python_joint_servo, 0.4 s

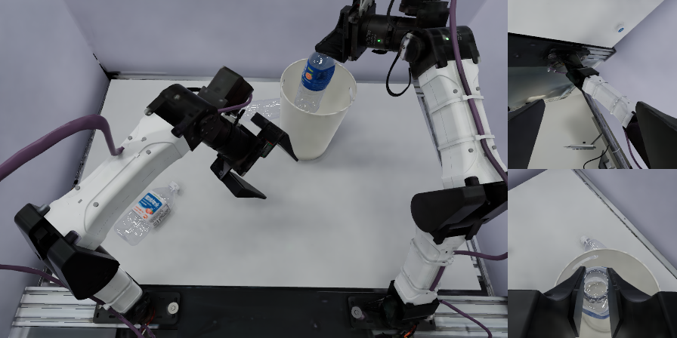R joints 10 118 136 -43 -42 -15, 505 -112 375, 55 78 -30, 81 -59 -5, 23. L joints -37 98 103 -71 28 -84, 239 -11 273, 1 -58 -81, 65 -61 45, 93. Camera -27 29 799, 47 0 -88, 2 -100 1
right.servo_j([0.170, 2.064, 2.374, -0.757, -0.739, -0.260])
right.gripper.move(0.023)
left.servo_j([-0.651, 1.712, 1.802, -1.236, 0.488, -1.461])
left.gripper.move(0.093)

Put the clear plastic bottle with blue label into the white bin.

right.servo_j([0.197, 2.065, 2.107, -0.583, -0.756, -0.384])
right.gripper.move(0.019)
